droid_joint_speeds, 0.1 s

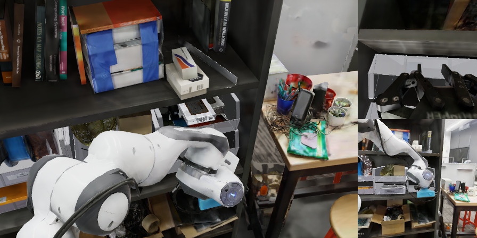R joints 41 16 -53 -127 100 131 -127, 652 -9 47, 65 51 -56, -64 77 -4, 49. Camera -135 -309 1013, 67 33 -67, 44 -90 0

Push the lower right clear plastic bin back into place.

[-0.01, 0.28, 0.17, 0.27, 0.10, 0.00, 0.25, 0.45]
